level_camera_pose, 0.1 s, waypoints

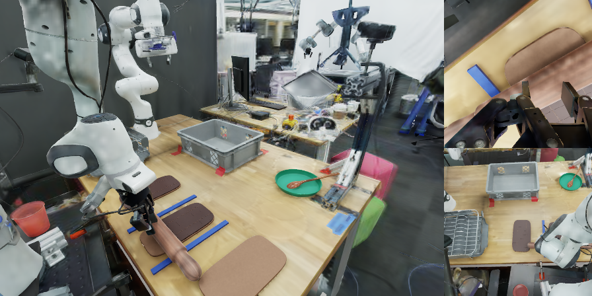R -228 471 481, 16 99 4, -12 -2 99, 41. Camera 546, -2 43 90, 100 5 0
R443618370516599504488498599041

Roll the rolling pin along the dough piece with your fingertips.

R442620373516599507488495599042
